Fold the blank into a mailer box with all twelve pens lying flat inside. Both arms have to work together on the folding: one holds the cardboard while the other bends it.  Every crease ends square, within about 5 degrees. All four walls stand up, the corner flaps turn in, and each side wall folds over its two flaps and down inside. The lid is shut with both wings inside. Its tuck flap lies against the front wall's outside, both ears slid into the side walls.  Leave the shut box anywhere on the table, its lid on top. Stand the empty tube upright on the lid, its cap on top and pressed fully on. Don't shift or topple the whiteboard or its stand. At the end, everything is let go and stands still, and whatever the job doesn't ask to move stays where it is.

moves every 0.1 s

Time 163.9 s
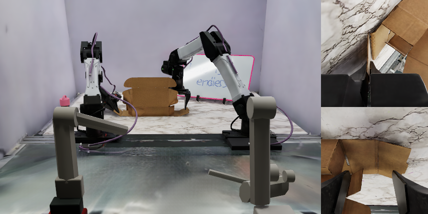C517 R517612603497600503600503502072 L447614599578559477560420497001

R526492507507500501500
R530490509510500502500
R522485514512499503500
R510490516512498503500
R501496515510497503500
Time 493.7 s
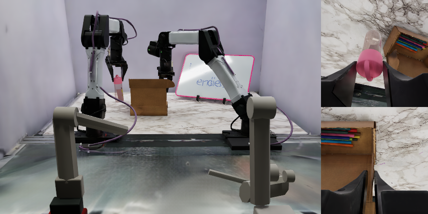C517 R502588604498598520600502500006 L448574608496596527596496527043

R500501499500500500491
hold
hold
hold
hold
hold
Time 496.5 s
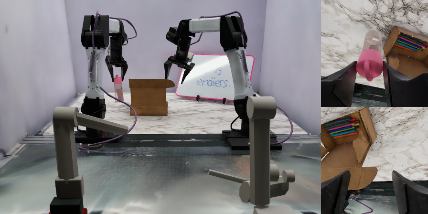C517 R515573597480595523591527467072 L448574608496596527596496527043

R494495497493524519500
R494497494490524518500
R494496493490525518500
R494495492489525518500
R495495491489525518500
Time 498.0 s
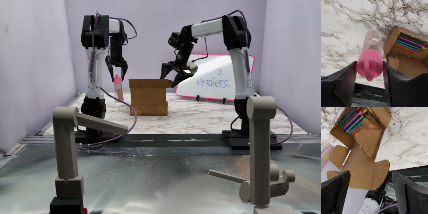C517 R509576594465592516565536433071 L448574608496596527596496527043

R496494516509486496491
R498497513511482492486
R499501510512480489492
R500503507513480485495
R497503505513479483500
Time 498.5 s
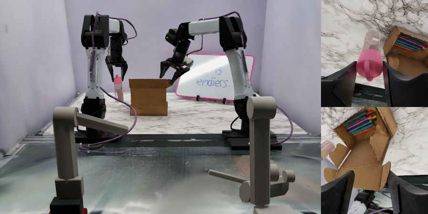C517 R507573598469593521579538451057 L448574608496596527596496527043

R495502504513479482500
R496503504513480481500
R501504505513482480500
R503504506513482479500
R506503506513482478500
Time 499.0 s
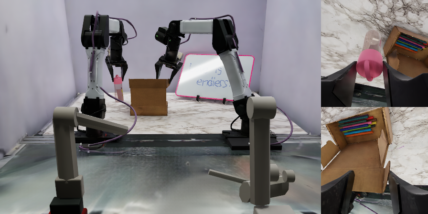C517 R502573598481594528594526476057 L448574608496596527596496527043

R508502507512482478500
R511502507512482478500
R512502507512482477500
R511502507509487482500
R508501507506491488500
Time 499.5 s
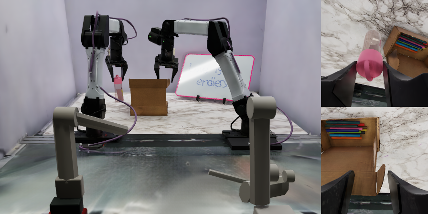C517 R502573597494593535600507497057 L448574608496596527596496527043

R506501506504496492500
R505501506503498495500
R503500506503499496500
R502501506503499497500
R501501505502499498500
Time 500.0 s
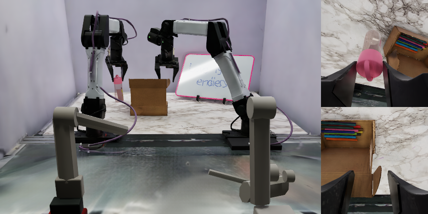C517 R503574598497593537600503500057 L448574608496596527596496527043

R500501503
R499500502
hold
hold
hold
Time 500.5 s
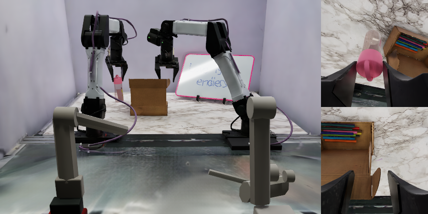C517 R503574599498593538600501501057 L448574608496596527596496527043

hold
R499500500500500501460
R499500500500500501460
R499500500500500501460
R499500500500500501481
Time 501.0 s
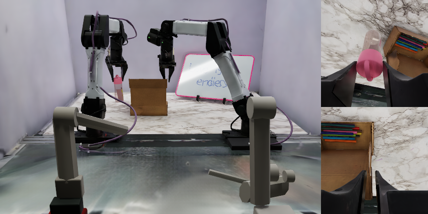C517 R503574599498593538600501501008 L448574608496596527596496527043

R499500500500500501486
hold
hold
hold
hold
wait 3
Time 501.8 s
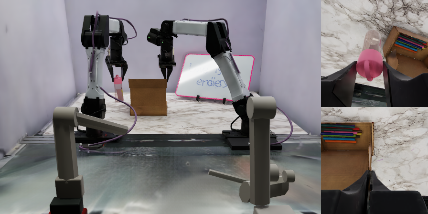C517 R503574599498592538600502501001 L448574608496596527596496527043

hold
hold
hold
R501500499500500500519
R501500499500500500519
R501500499500500500517
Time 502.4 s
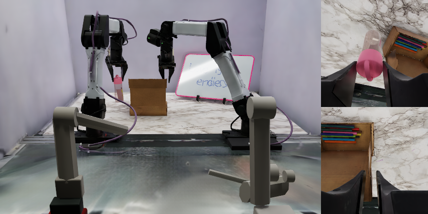C517 R503575599498593538600502501018 L448574608496596527596496527043

R501497499
R501496499
R501496499
R501496499
R501485501506500500506
R501474503512500500506
R502461501520500500500
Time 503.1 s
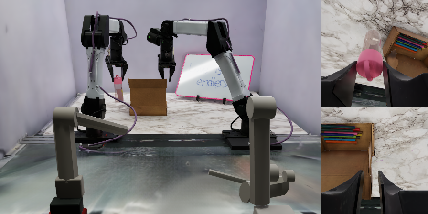C517 R503572599497591541600502501024 L448574608496596527596496527043

R502452500526500500500
R498458497525497502500
R495467497521493504500
R491480495517490505476
R488487493515488506476
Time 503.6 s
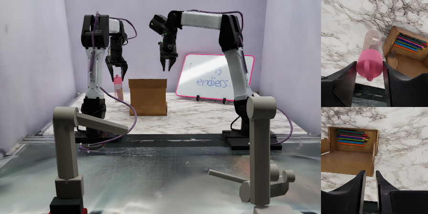C517 R503558592488580559599507511008 L448574608496596527596496527043

R484492485513485507484
R480493479513484508500
R478494475512483509500
R476495473512482509500
R475502478512483508500
